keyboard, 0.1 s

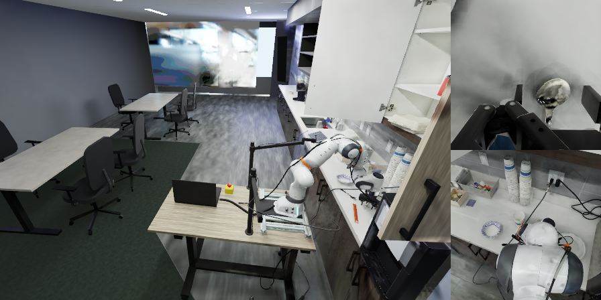R 1142 1177 1303, 16 97 16, -69 0 72, 66. Camera 1191, 0 46 89, 100 0 0

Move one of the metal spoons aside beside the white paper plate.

> x3
